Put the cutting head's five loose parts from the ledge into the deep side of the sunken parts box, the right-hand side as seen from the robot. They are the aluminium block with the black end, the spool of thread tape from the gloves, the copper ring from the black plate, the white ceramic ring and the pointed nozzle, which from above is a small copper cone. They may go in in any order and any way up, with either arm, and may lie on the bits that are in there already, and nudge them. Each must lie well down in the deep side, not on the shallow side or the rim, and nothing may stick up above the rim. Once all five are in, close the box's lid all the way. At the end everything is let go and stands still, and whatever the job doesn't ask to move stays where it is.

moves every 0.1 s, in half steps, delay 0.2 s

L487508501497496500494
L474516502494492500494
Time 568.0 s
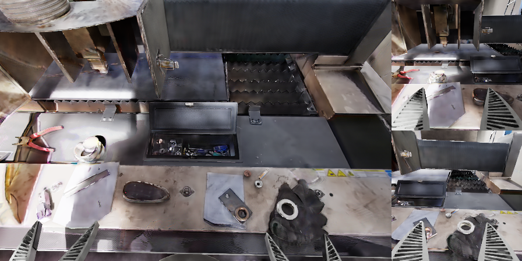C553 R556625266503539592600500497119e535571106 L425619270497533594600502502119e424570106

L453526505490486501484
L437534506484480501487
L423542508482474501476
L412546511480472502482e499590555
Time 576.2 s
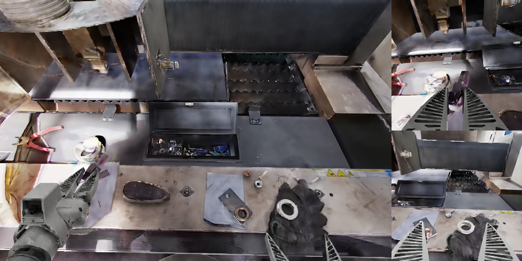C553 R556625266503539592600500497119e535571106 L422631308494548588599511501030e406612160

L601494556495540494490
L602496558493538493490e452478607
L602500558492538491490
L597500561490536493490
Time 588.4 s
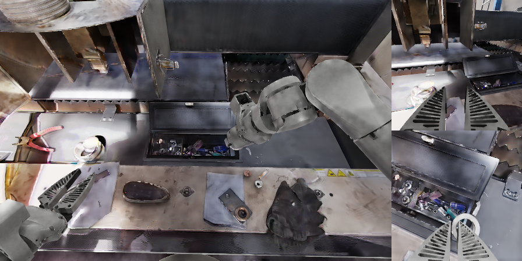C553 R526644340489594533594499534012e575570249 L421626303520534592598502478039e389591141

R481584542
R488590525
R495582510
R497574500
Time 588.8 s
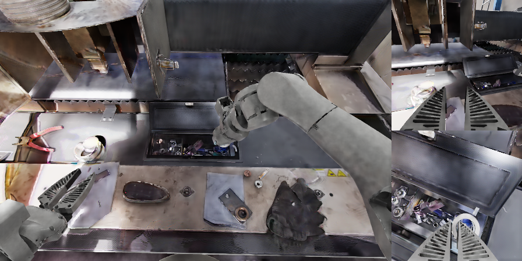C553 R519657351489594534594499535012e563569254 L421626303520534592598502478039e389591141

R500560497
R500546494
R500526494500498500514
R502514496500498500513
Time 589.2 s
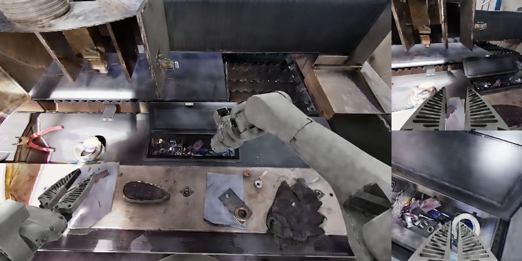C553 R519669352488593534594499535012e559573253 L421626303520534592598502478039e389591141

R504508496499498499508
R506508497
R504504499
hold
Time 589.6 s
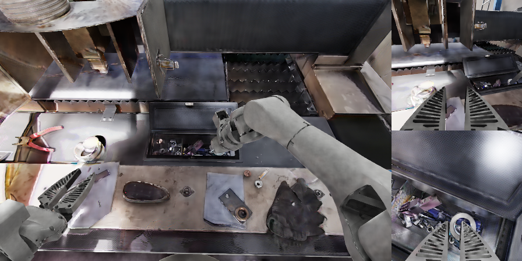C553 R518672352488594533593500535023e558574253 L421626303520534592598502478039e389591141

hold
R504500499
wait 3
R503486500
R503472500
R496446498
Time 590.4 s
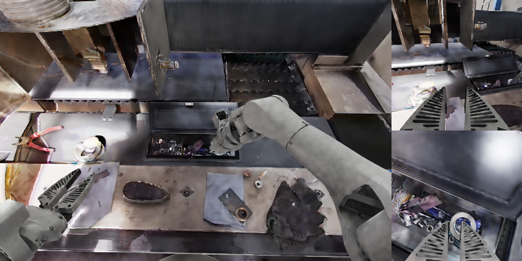C553 R518672351488594533593499536023e558574253 L421626303520534592598502478039e389591141

R494430497
R499414493
R499406487
R505402479500502500500
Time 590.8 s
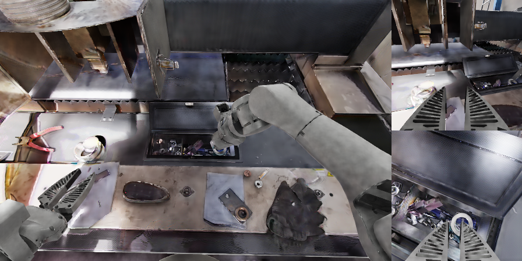C553 R519663351489594533593499536023e561571254 L421626303520534592598502478039e389591141

R510400472496502498500
R544426459479504492500e492430524
R573448452465508489500e463380537
R566450445469510490509
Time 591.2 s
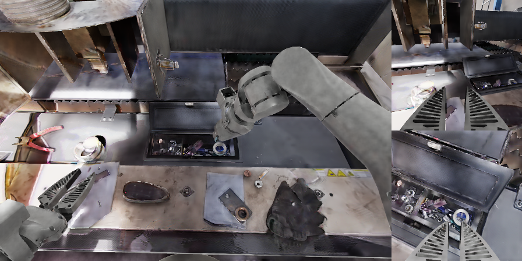C553 R522643344491595528594499535023e566563255 L421626303520534592598502478039e389591141

R546438438480510494509
R541466429485506495511
R547496424485504495507
R538528438489504497505e555478482
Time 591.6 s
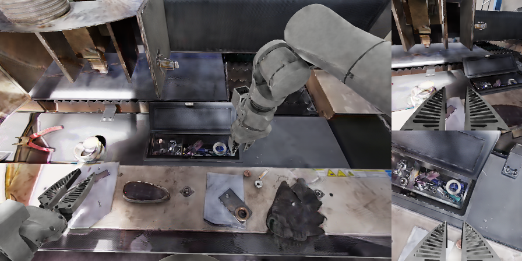C553 R533638330498600508595499530031e566547259 L421626303520534592598502478039e389591141

R527544459e546486482
R506532483
R506530489
R500522492
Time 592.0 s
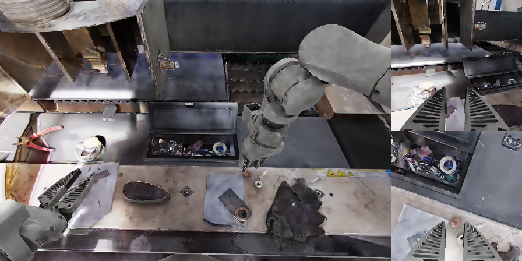C553 R541643317502600500596498528038e577543255 L421626303520534592598502478039e389591141

R496510496e496498501
R496504498e493494504
R494498505
R493498504
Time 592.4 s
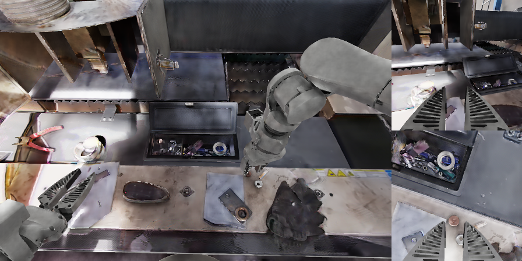C553 R543647315501600500596499528038e580544254 L421626303520534592598502478039e389591141

R494500503
R496500501
hold
hold
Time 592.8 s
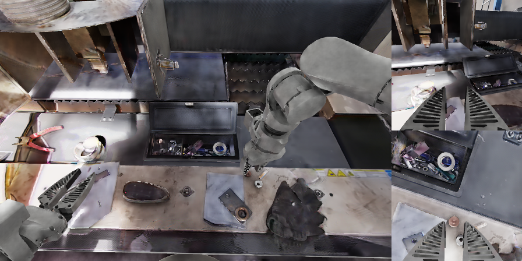C553 R543647316501600500596499528038e580544254 L421626303520534592598502478039e389591141

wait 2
R497514500
R497526500
R500534497
R500532497
R500520497e490500504
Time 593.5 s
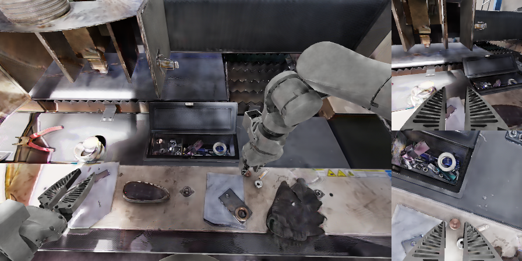C553 R542649316501600501596499528038e579545254 L421626303520534592598502478039e389591141

R500510497e491494505
R500498506499500499495
R500498503499500499495
R503502497499498499490
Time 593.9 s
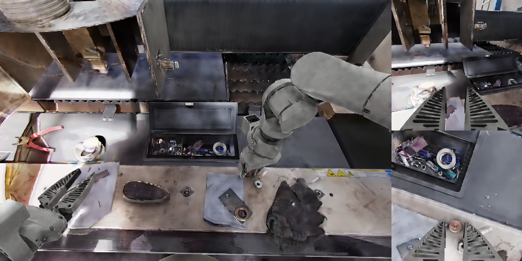C553 R542653316501600500596499527037e579545254 L421626303520534592598502478039e389591141

R503504494500498500490
R506502497500500500490
R503500500500500500490
R501500501500500500495
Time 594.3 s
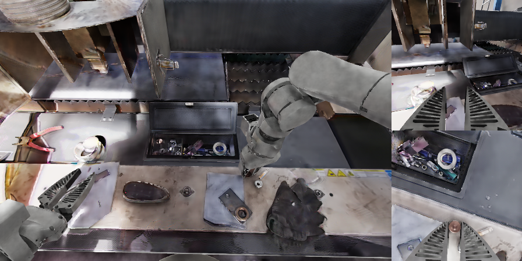C553 R542653316501600500596499528024e578545254 L421626303520534592598502478039e389591141

R500500500500500500495
R499492499500500500495
R499482499500500500505
R500466500
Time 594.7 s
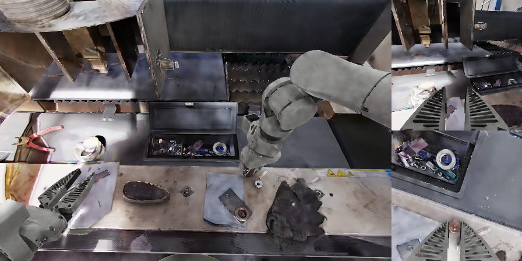C553 R542653316501600500596499528023e578545254 L421626303520534592598502478039e389591141

R503456500
R501458501e500460500
R503462503e499458501
R491470511
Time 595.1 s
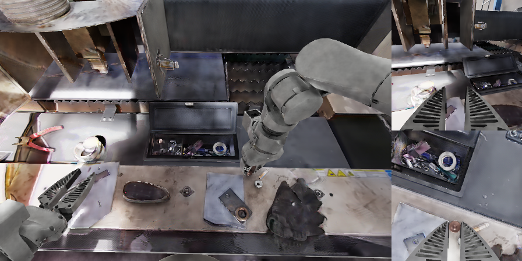C553 R542648315501600500596499528023e579542254 L421626303520534592598502478039e389591141

R491484508
R496496501
R497496503
R497496503
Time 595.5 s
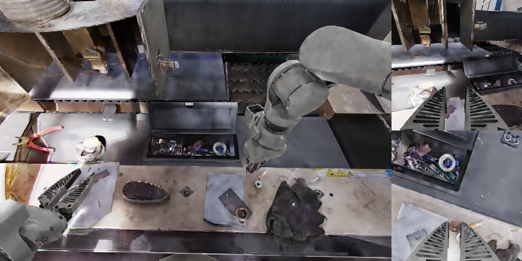C553 R542643316502600500596498528023e579537254 L421626303520534592598502478039e389591141

R499498501
R497498500
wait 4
R490500509501502501500
R478500518506504503500
R459500532510508507500
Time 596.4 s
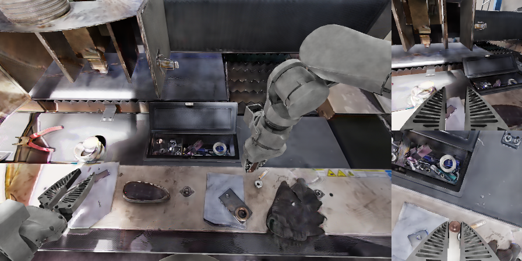C553 R542643316501600500596499527023e579537254 L421626303520534592598502478039e389591141

R447498540511510509500
R433498554516514512500
R420502560518516513500
R418502562518516516500
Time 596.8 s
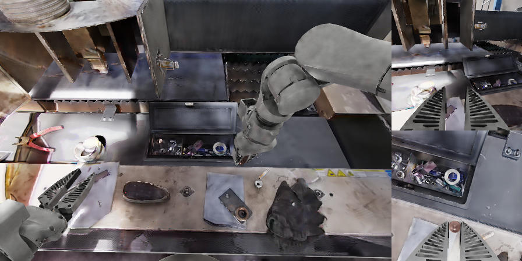C553 R533642324496600508598503521023e578537255 L421626303520534592598502478039e389591141

R415502562518516516500
R417514560516516515500
R423528561515516513500
R447562549511510509500
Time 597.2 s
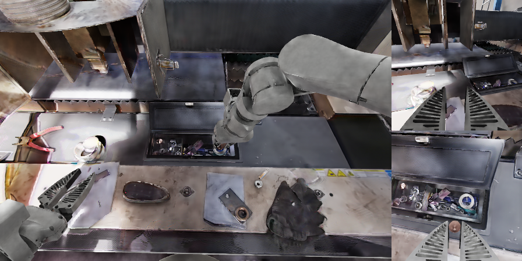C553 R519640336487597521599511511023e577539255 L421626303520534592598502478039e389591141

R469590540504504504500
R486602524e450582505
R494606508e452582498
R498600491
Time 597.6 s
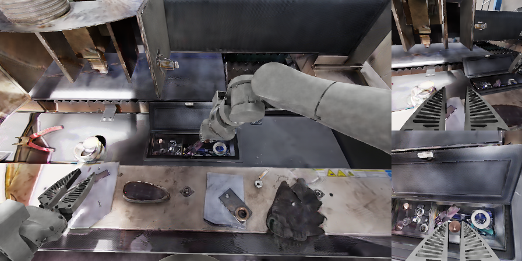C553 R508649348482593531598517504023e569548258 L421626303520534592598502478039e389591141

R495582488
R496560490
R498548491
R499528493500498500514
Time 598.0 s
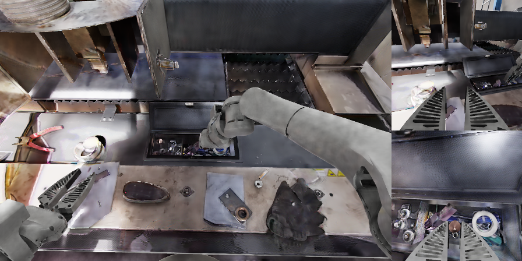C553 R507666351482594531598517504023e561560257 L421626303520534592598502478039e389591141

R499516490499498499511
R503508494499500499507
R503508494
R502508493
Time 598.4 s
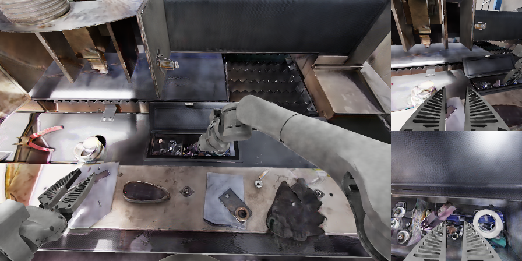C553 R507671351482594531598517504033e559563257 L421626303520534592598502478039e389591141

R500508492
R500506494
R500504497
hold
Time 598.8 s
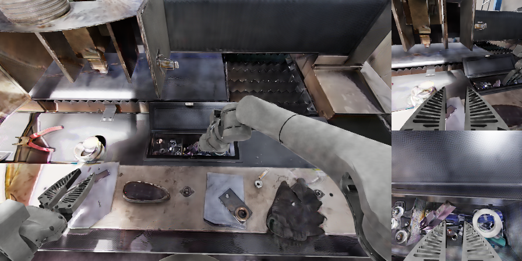C553 R507672350483594530598517504033e559563257 L421626303520534592598502478039e389591141

hold
hold
R500484500
R500468500
R500438503
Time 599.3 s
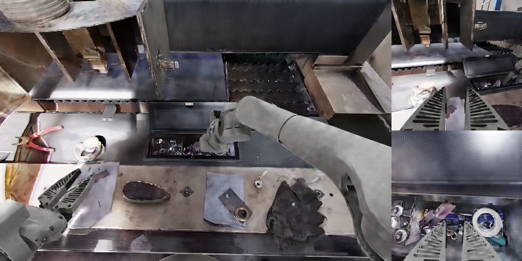C553 R507672350483594530599517504033e558564257 L421626303520534592598502478039e389591141

R500418503
R501400499
R503392494
R508390476501498499500e556456492
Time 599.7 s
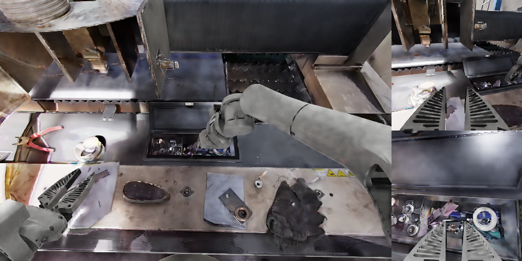C553 R507664348483594529599516505033e563558257 L421626303520534592598502478039e389591141

R514394460500494497500e559458487
R533434426492484494505
R540456411491478490505
R545470404488476487507
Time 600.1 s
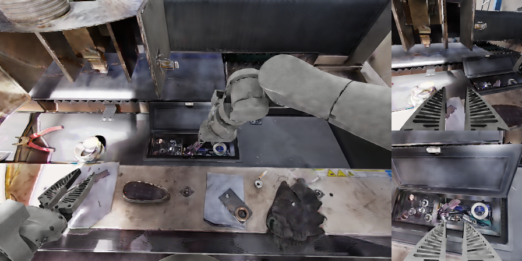C553 R507644342484595528599515507033e573549256 L421626303520534592598502478039e389591141

R545476401488474487505
R545476401488474487507
R544478400488474487505
R544478403488474487506
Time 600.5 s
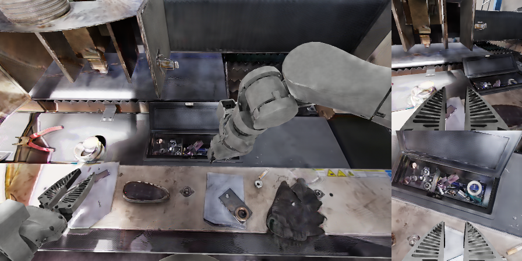C553 R516638322488598517597507524041e582542253 L421626303520534592598502478039e389591141

R544478400488474487505e526446481
R542492401489476488506e525448480
R533494412492478491500
R528524433495486494500
